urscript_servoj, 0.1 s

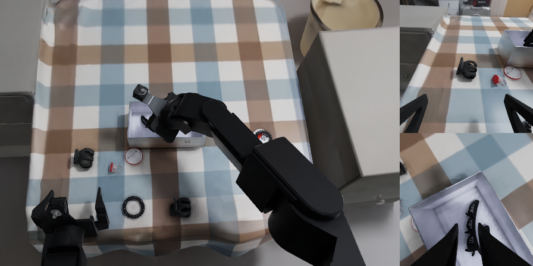R joints -66 1 79 -30 -60 29 40, 623 44 55, 27 48 -84, 87 -50 -1, 26. L joints -3 -4 0 104 5 1 -31, 450 219 66, 94 -1 -35, 0 -100 3, 99. Camera 224 24 916, 39 -10 -92, -8 -99 7
servoj([-1.1589, 0.0229, 1.3765, -0.5297, -1.0524, 0.5142, 0.6916]) # right
rq_move(188) # right
servoj([-0.0574, -0.0642, 0.0031, 1.8153, 0.0887, 0.0188, -0.5444]) # left
rq_move(2) # left

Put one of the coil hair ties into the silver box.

servoj([-1.1699, 0.0477, 1.3562, -0.5903, -1.0620, 0.4851, 0.7440]) # right
